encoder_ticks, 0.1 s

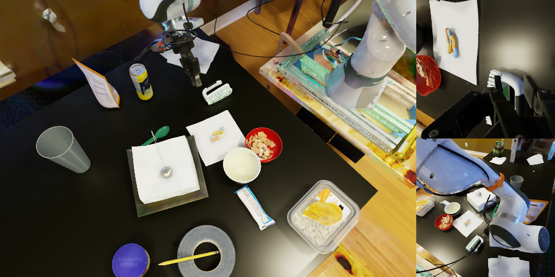R joints -35 47 -28 -99 47 100 106, 353 -387 67, 15 63 -76, -18 -74 -65, 31. Camera 733 93 825, -31 -33 -89, -74 67 0
1651,2578,1725,918,2583,3190,3253,31

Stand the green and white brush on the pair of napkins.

1652,2575,1723,913,2581,3191,3249,31
